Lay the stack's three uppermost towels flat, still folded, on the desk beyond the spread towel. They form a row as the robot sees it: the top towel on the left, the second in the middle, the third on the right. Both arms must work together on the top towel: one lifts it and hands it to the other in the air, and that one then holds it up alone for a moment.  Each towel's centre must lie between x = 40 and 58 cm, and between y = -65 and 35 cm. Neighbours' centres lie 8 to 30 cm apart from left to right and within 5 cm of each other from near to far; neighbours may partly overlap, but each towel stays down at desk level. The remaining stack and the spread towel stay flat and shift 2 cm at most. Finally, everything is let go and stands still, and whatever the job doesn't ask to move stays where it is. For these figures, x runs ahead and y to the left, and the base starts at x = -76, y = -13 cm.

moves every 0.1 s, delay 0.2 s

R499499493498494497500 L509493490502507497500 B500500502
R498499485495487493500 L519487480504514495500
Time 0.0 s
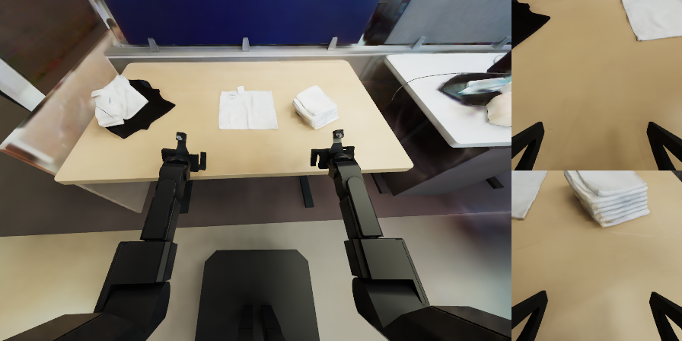C560 R572623349506552585599486501099e581601231 L437627346489554583598517502099e432601228

R503498487497491494500 L507489481503509499500
R503500484497491494494 L506488482503510499492
R495502481494487494493 L517482481505515496492
R494502484496491495500 L507487484504509499500
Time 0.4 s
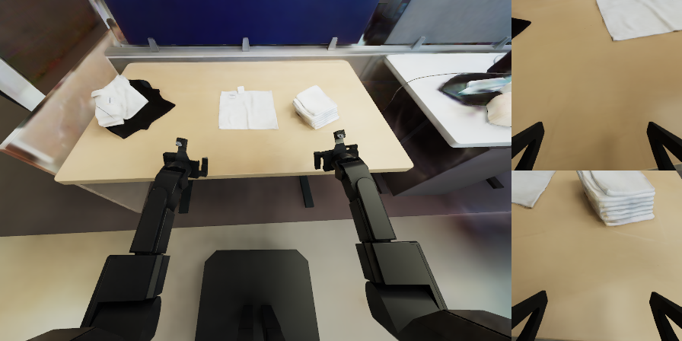C560 R572622346500555584597479514098e588599229 L444624339505552585599511487097e429601221

R502500485497491494500 L508490482503509499500
R496500481495486493500 L518484479505515495500
R500501484496491494500 L509488483503510498500
R501501485496491494493 L508492482502510499492
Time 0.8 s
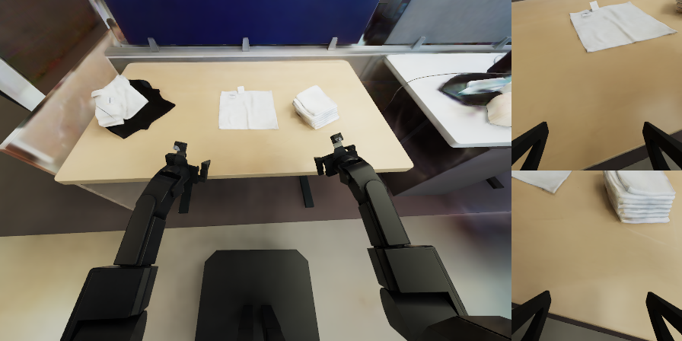C560 R570621341491560580591473530092e594597227 L450618333524545586596505471091e424599216

R494501481494486494493 L520485478505515496492
R496502485496490495500 L510491482503510499500
R503500485497492494500 L511492482502510498500
R496502480494487493500 L521485478504515495500
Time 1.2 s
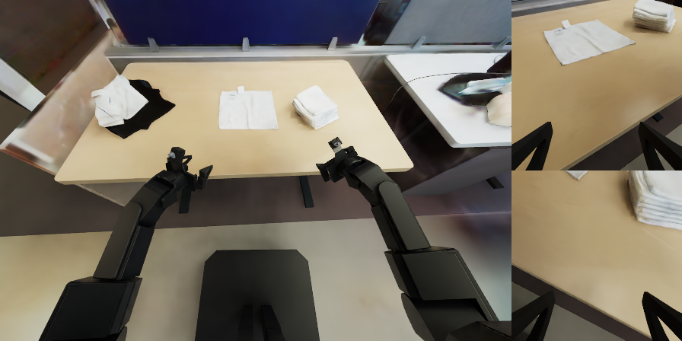C560 R570620335485565574583468545085e602593226 L456614325540539583590503456083e417596211

R496502484496490495500 L512492482502511499500
R501500486497491494493 L511493482502511499492
R496502480494487493493 L519487477504515495492
R497501484495490495500 L513492482503510498500
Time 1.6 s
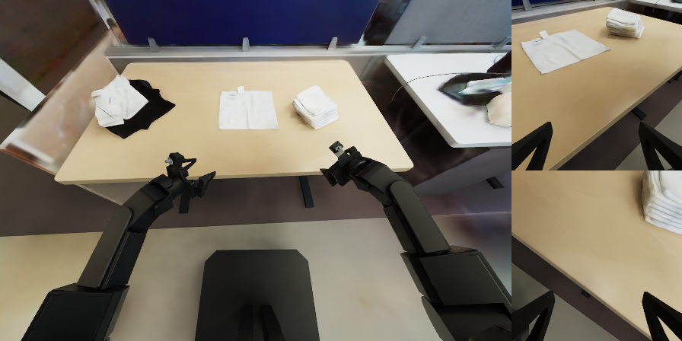C560 R570619331481570569573463557083e609588226 L462609319555533577581501442081e412593208

R501500486496491495500 L512493482502510498496
R496500481495487494500 L520487476504516496495
R499499487497490494500 L512492482502511498500
R500498488497490494493 L512493483502510498500
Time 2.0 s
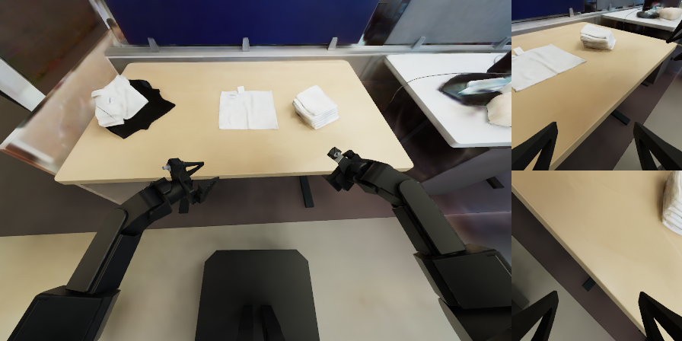C560 R569620324477576561560462570078e615584226 L469604311570524567570499428072e408590208

R495499483495487493493 L520488476504515495500
R498496490497491495500 L513492482502511497500
R499493493498490495500 L502498495500503501500
R496495486495486493500
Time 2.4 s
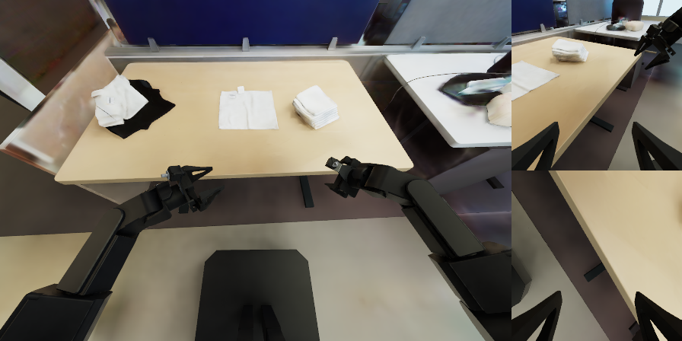C560 R569620318476581553545461580070e621579227 L475600303582517555556499417070e405588208

R498494483495484492492 L501498499
R499493485496484492492
R498495483495485491492
R497494483495485492500
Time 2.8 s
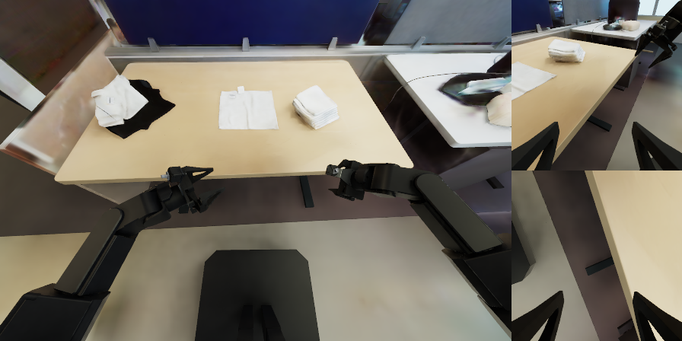C560 R568619312475587542525464590064e625573231 L476599303582517554555500417070e404587208

R496494483496484493495
R499494484496484491500
R498495483495484491494
R497494484495485492500
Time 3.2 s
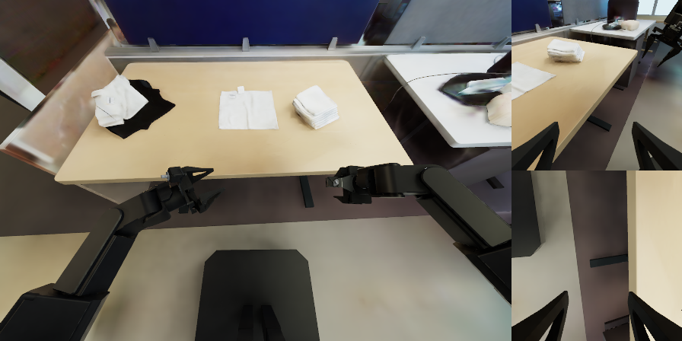C560 R567618304478593530500469595057e629568235 L476599302582518554555500416070e404587208

R498495483495485492494
R499495483495484492500
R499496484495485493495
R500496488497488493500
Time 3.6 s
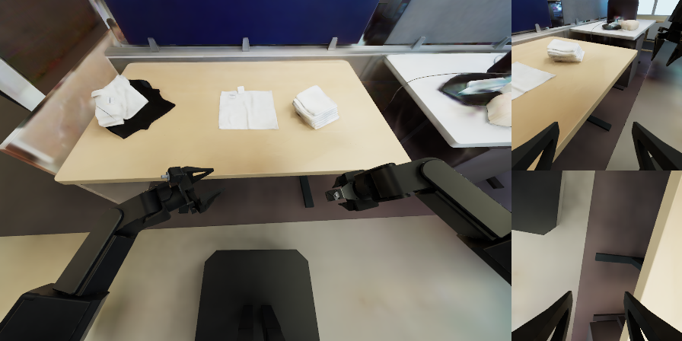C560 R567616296484597518475478594049e631564241 L476599302582518554555500416070e404587208

R499497489497491495500
R499498493498494497500e505486512
R500498494498495498500e505484512
R504497494498494496500
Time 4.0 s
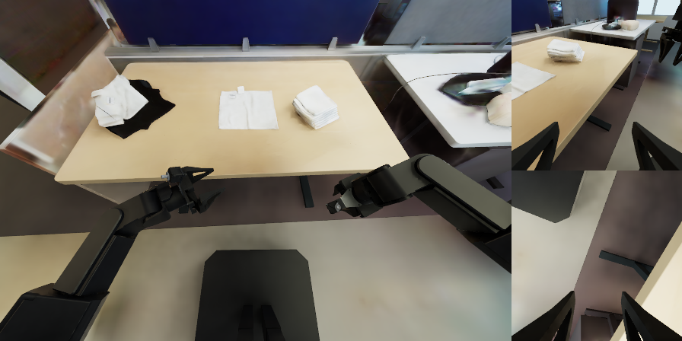C560 R566615291490599512459485590045e631560246 L476599302582518554555500416070e404587208

R501498493498494496500
R499498492498493496500
R499498491497493497500e502486514
R499498496498496499500e503484513
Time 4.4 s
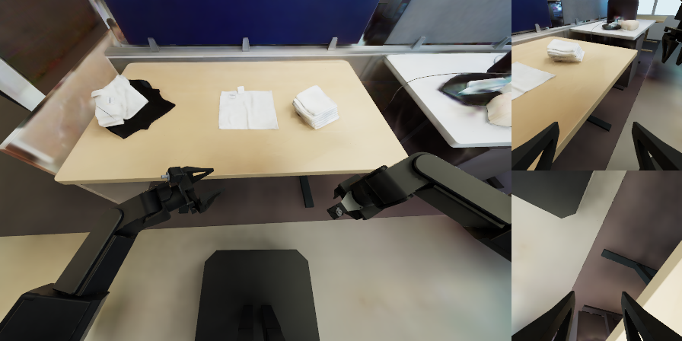C560 R567615289494599509452490587045e632556250 L476599302582518554555500416070e404587208

R504498499
R503499499
hold
hold
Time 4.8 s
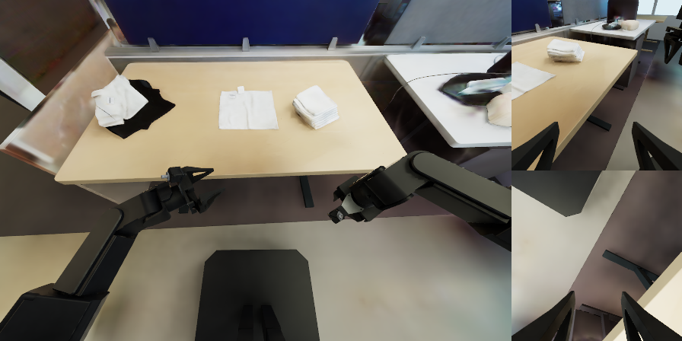C560 R566614287495600506448492585045e633553253 L476599302582518554555500416070e404587208

hold
B505499500
B510498500
B515498500
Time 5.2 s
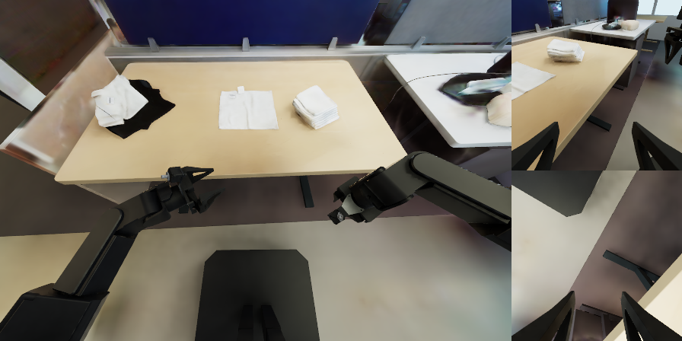C560 R566614287496600506447492585045e633553254 L476599302582518554555500416070e404587209

B518497500
B519497500
B519496500
B519496500
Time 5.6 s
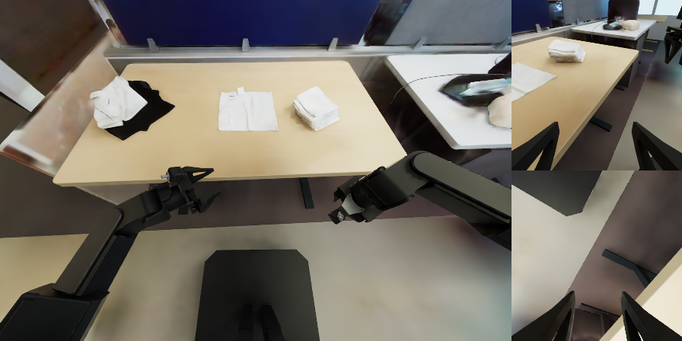C560 R565619288496600506446492584045e632558256 L474604302582518555556500417070e403592207

B520496500
B520496500
B520496500
B520496500
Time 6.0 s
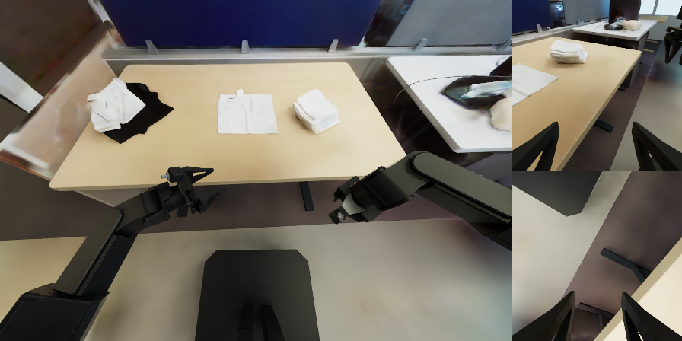C560 R567621286496600506448492585045e634559252 L477606302583518553554500416070e404594209

B520496500
B519496500
B519496500
B519497500
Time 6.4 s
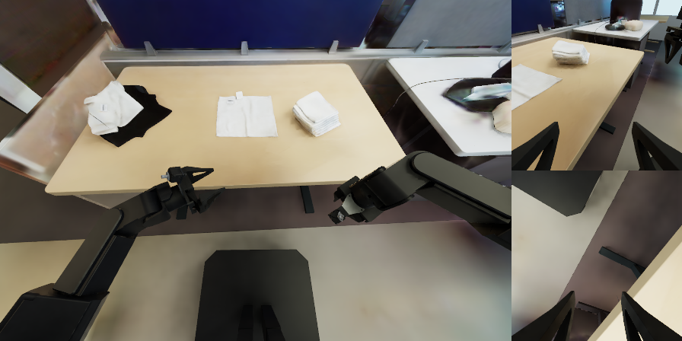C560 R566619288496600506448492585045e632557254 L475604304583518553554500416070e402592211

B519497500
B520497500
B520496500
B520496500
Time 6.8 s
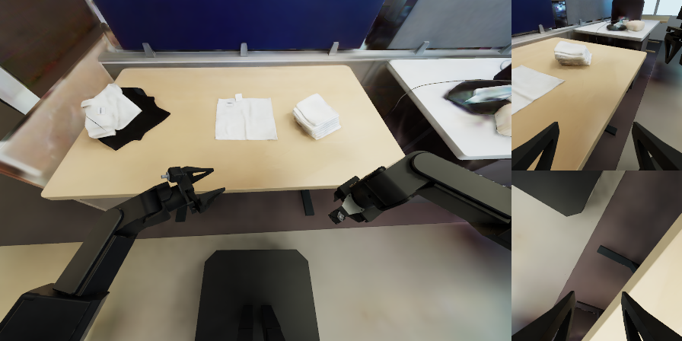C560 R565620290496600506448492585045e631559256 L474605306583518553554500416070e402593212

B520496500
B520496500
B519496500
B519496500
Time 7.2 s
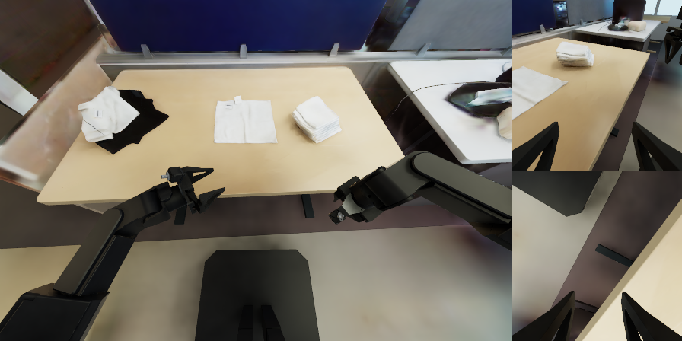C560 R567624288496600506448492585045e634562255 L476609304583518554554500416070e404596210

B519496500
B519496500
B520496500
B520496500
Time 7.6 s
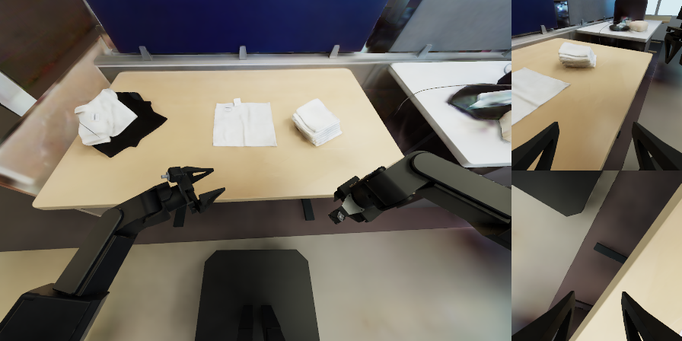C560 R564619289496600506447492585045e630557256 L473604305582518554555500416070e401591211

B520496500
B520496500
B519497500
B519497500
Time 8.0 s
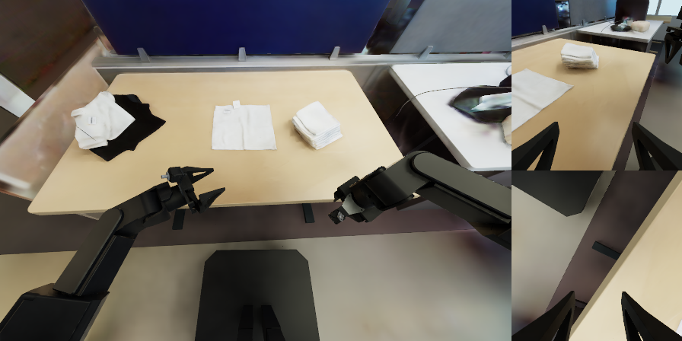C560 R564621285496600506449492585045e630560251 L473606302583518553553500415070e400594209

B519497500
B520496500
B520496500
B520496500
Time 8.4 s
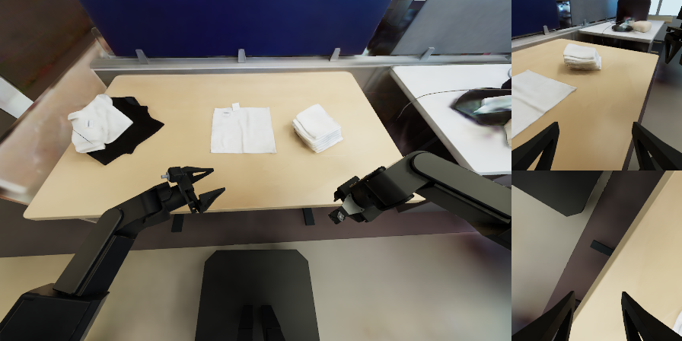C560 R566620286496600506448492585045e632558252 L475605302583518553554500416070e403592208

B520496500
B519496501
B519496500
B519496500
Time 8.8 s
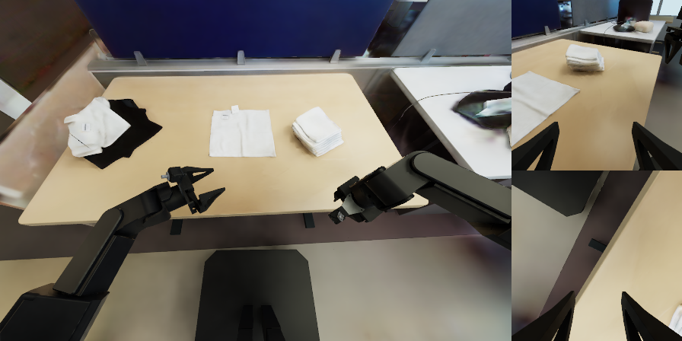C560 R566622286496600506448492585045e633560252 L476607302583518553554500416070e403595208

B520496500
B520496500
B520496500
B520496500
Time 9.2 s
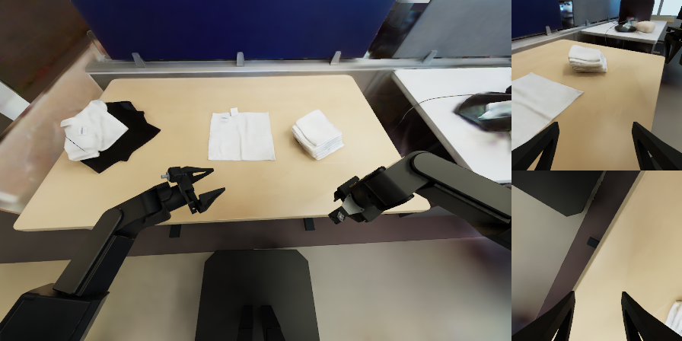C560 R564620288496600506448492585045e630558254 L473605304583518553554500416070e400593210

B519496500
B519496500
B519496500
B520497500
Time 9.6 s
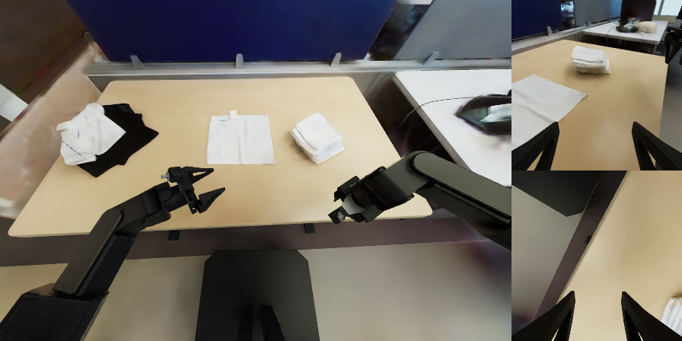C560 R570621289496600506448492585045e637559255 L480606305583518553554500416070e407594212

B520497500
B520497500
B520496500
B519496500
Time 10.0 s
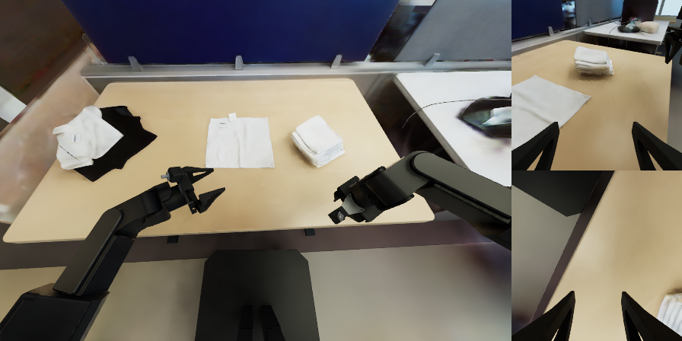C560 R567619287496600506448493585045e634557253 L477604304583518553553500416070e404592211

B519496500
B519496500
B519496500
B520496500
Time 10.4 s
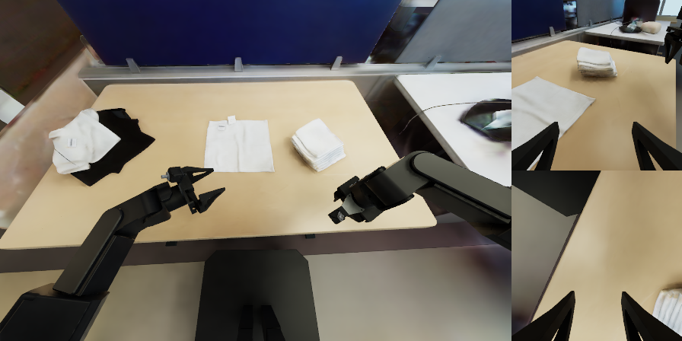C560 R561618285496600506449492585045e627556250 L471603301583518552553500415070e397590209

B520496500
B520496500
B520496500
B520496500
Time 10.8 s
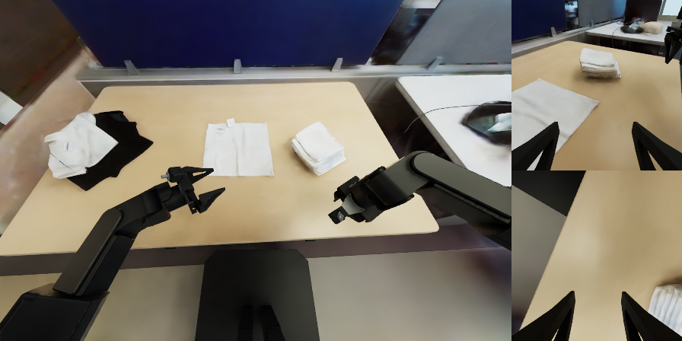C560 R566620287496600506448493585045e632558253 L475605303583518553554500416070e402593210

B520496500
B519496500
B519496500
B519497500
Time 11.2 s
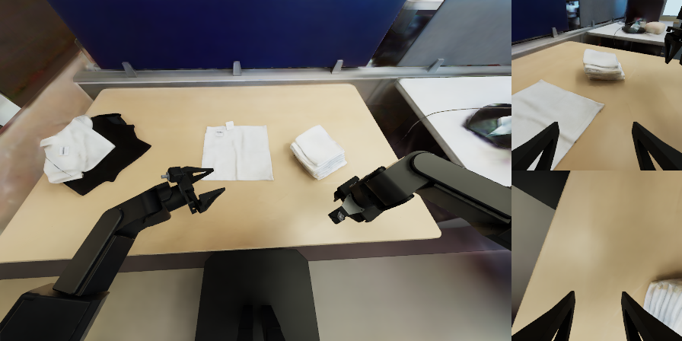C560 R566616284496600506447493584045e633554250 L475601299582518554555500416070e403589205

B519497500
B520497500
B520496500
B520496500
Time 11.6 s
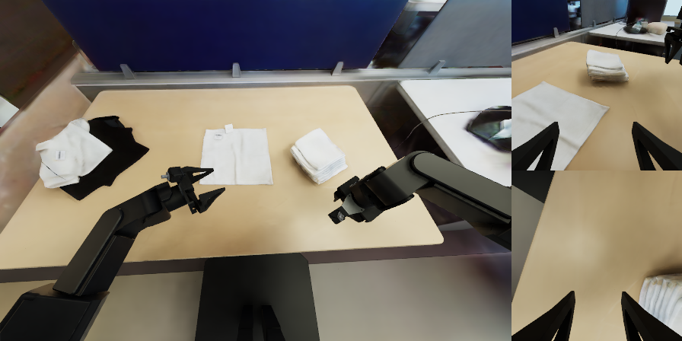C560 R566618291496600506448493585045e632556257 L475603307583518553554500416070e402591214

B520496500
B520496500
B519496500
B519496500
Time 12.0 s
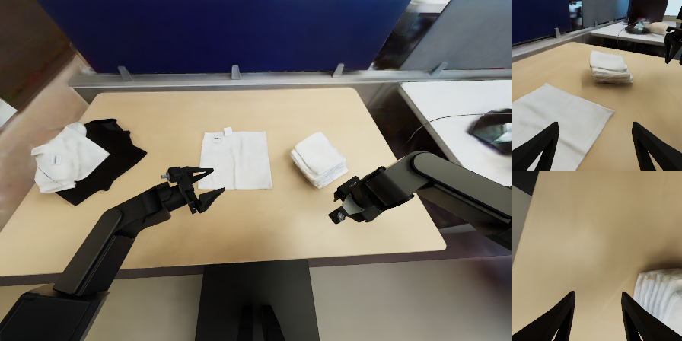C560 R565621287496600506447493585045e631559254 L474606303582518554555500416070e402594209

B519496500
B519496500
B520496500
B520496500
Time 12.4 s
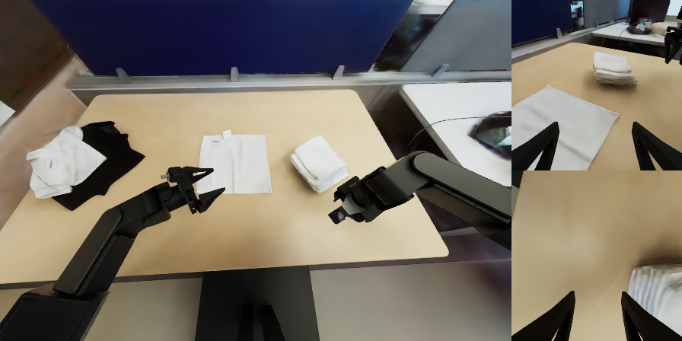C560 R565622285496600506448493585045e631560251 L474607300583518554554500416070e402594206

B520496500
B520496500
B520496500
B519497500
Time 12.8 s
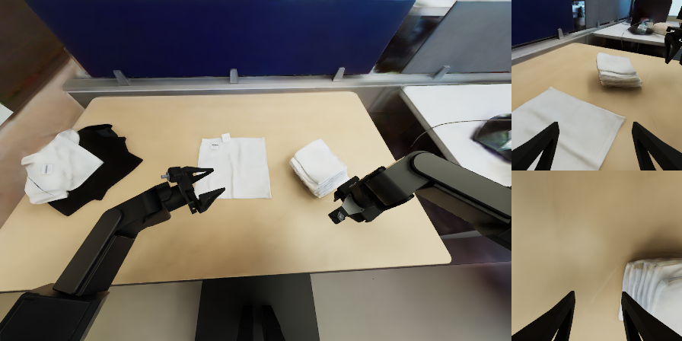C560 R566620289496600506447493584045e633558256 L475605304582518554555500417070e404593209

B519497500
B519497500
B519496500
B520496500
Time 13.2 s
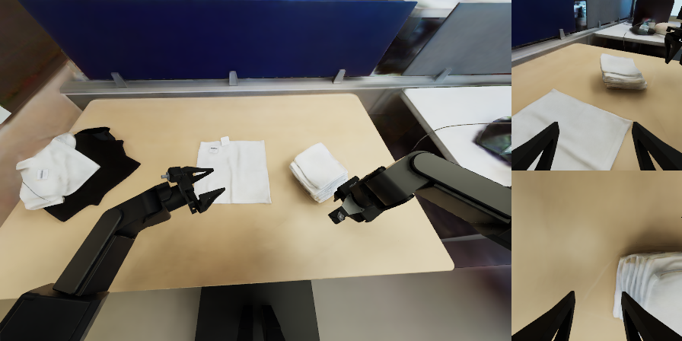C560 R566616288496600506448493585045e633554254 L476601304583518553554500416070e403589211

B520496500
B520496500
B520496500
B520496500
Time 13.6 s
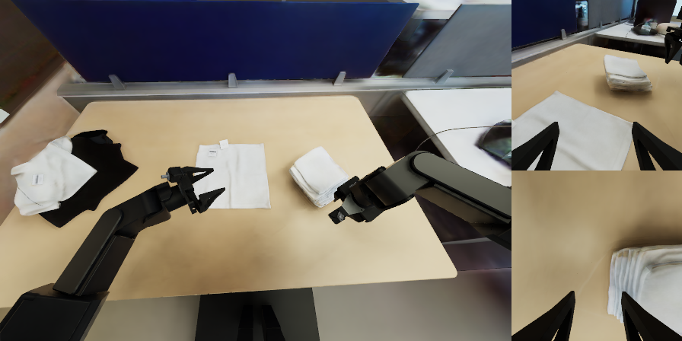C560 R566619290496600506448493585045e633557256 L476604306583518553554500416070e403592212

B519496500
B519496500
B519496500
B519496500
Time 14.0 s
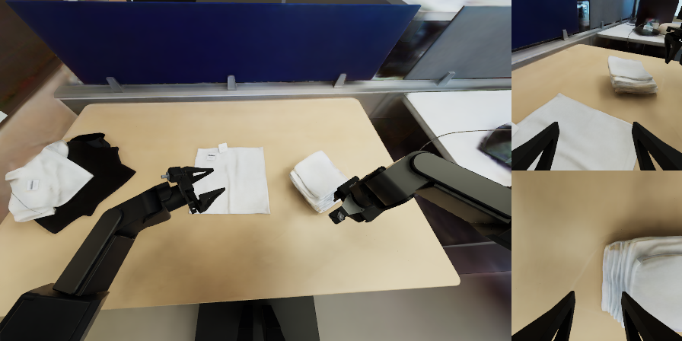C559 R569618289496600506447493585045e636557256 L479603305582518554555500416070e406591211

B520496500
B520496500
B520496500
B520497500
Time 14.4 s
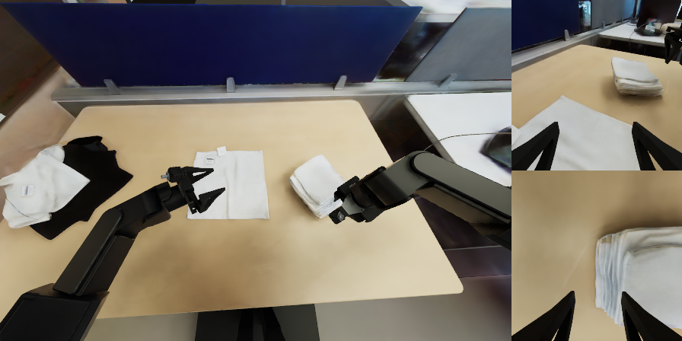C560 R563618290496600506448493585045e629556256 L472603306583518553554500416070e399591213

B520497500
B519497500
B519496500
B519496500
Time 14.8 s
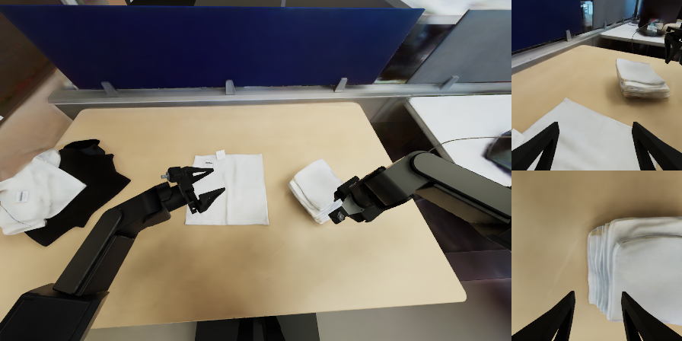C560 R565620288496600506448493585045e631559254 L474605305583518553554500416070e401593212

B514497500
B510498500
B505498500
hold
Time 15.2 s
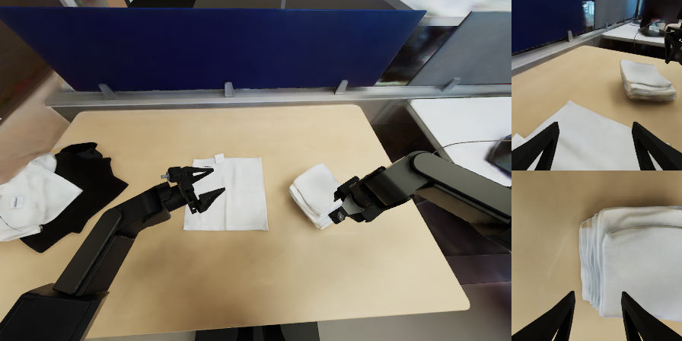C560 R567617289496600506447493585045e633556255 L476602304582518554555500416070e404590209

hold
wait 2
R500503502
R500505504500499499500
R499505504
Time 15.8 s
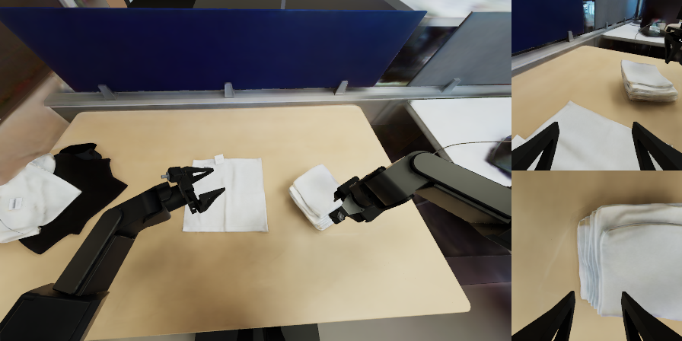C560 R567617288496600506447492585045e633556255 L476602303582518554555500416070e404590209

R500506504
R498507505500499500500
R496507504e498498507
R496507505e498497508
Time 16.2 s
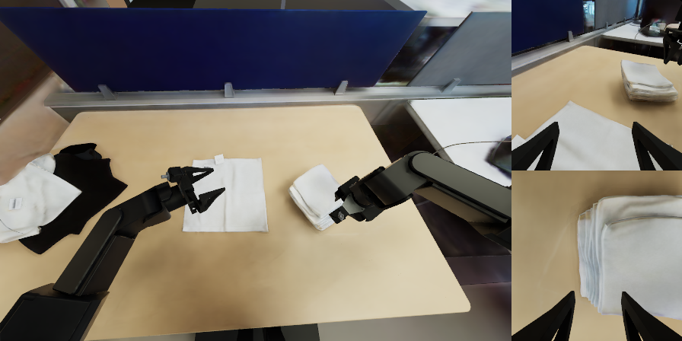C560 R568619289498600506446493584045e633556255 L476602303582518554555500416070e404590209

R500506506501498500500
R500505506
R499505504
R498506505500499500500
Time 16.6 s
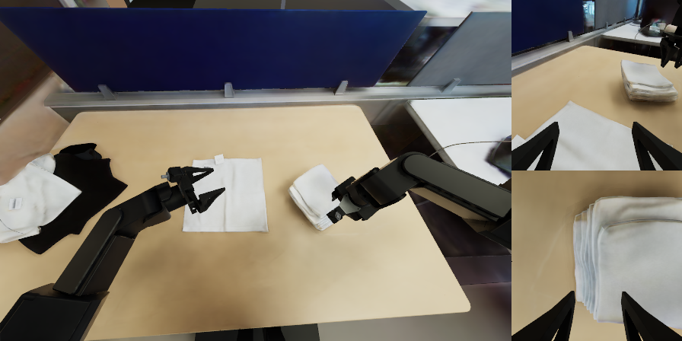C560 R568621290497600507445493583045e632556257 L476602303582518554555500416070e404590209

R497506505e497498508
R496506505e498497508
R500506504
R500505503
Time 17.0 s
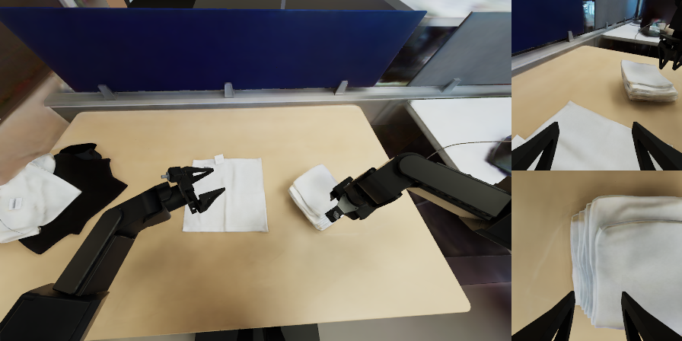C560 R567624291496600506444493582045e632556258 L476602303582518554555500416070e404590209

R500506502
R499508501
R498509500
R496510498e497501505
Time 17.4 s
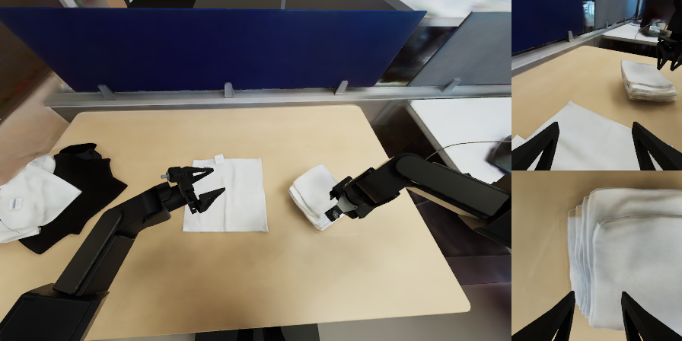C561 R571628290497600507445492583045e634558255 L479605302583518553554500416070e406593208

R496512497e497501504
R499511497
R500500500
R500500500
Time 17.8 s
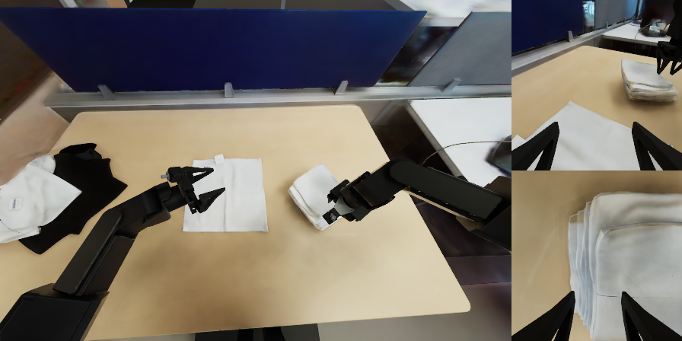C561 R570631289496600506444493583045e634559256 L479605302583518553554500416070e406593208

hold
R498501500
R498499500
R498497500
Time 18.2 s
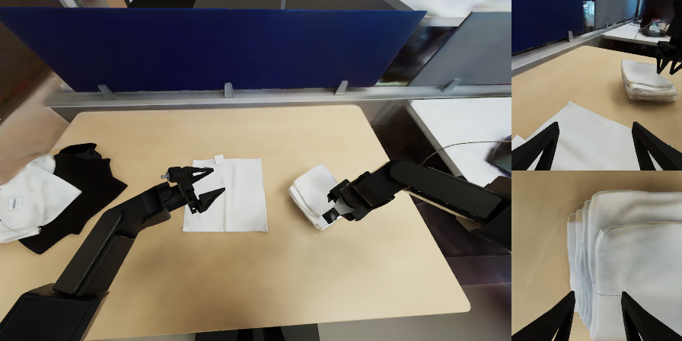C561 R570631289497600507445493583045e634559256 L479605302583518553554500416070e406593208

R498497500500499501460
R498498502501499501460
R499499503501499500471
R498499502500500500491
R499499502501500500492
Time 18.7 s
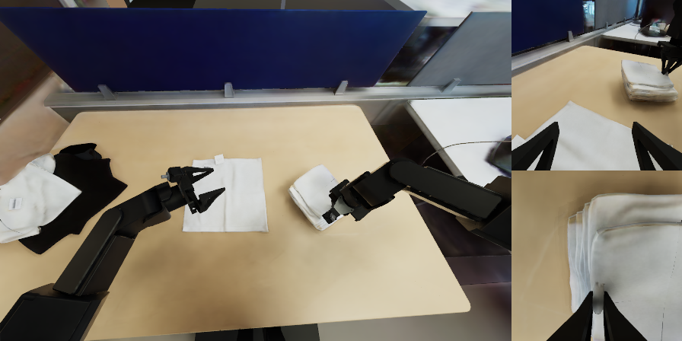C561 R570631288496600506445493583009e634559256 L479605302583518553554500416070e406593208

R499498502501500501492
R499499501500500500492
R498487502
R498475503
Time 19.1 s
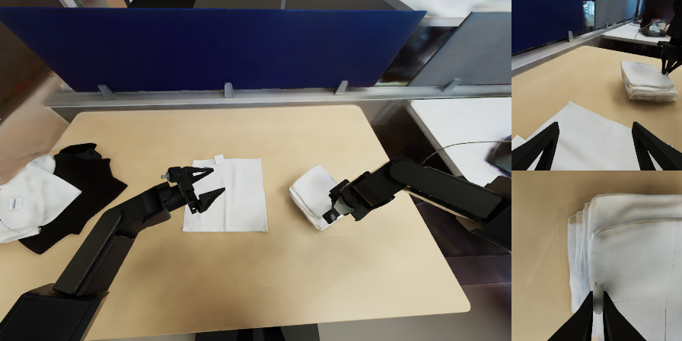C561 R570631289496600506445493583009e634558256 L479605302583518553554500416070e406593208

R498472506
R500476504
R501488501
R501496500
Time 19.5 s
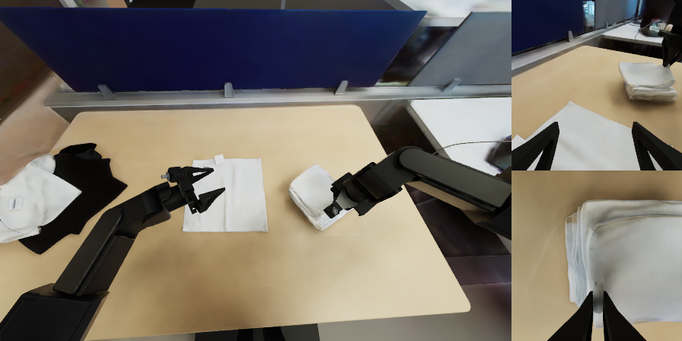C561 R568622290495600506445492583009e634555258 L479605302583518553554500416070e406593208

R502500497
R502500498
R502500498
R502500498
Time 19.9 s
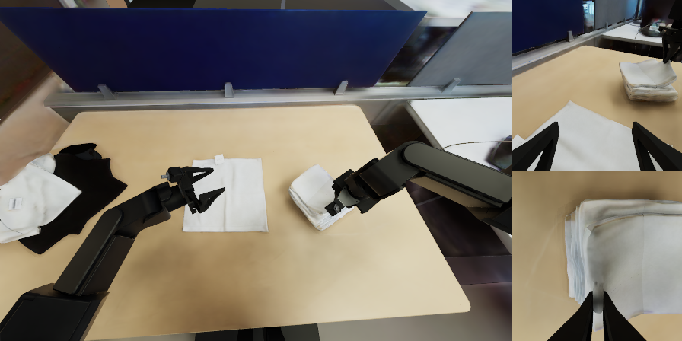C561 R568620291495600506445492583009e634554259 L479605302583518553554500416070e406593208

R502500498
hold
hold
hold
hold
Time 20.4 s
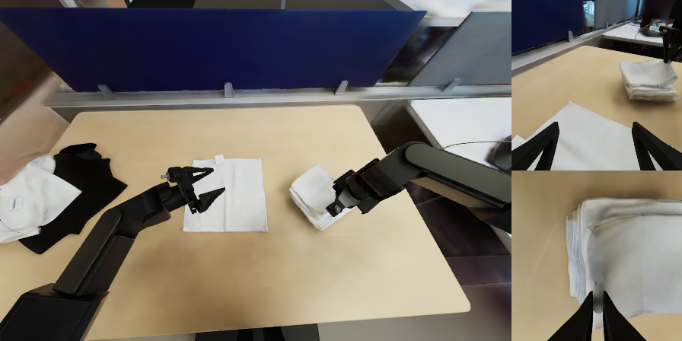C561 R568620290496600506445492583009e635553259 L479605302583518553554500416070e406593208

R498487506503499502492
R495473513505498504492
R494463520508498505492
R496472519508499503492
R494475517506499504492
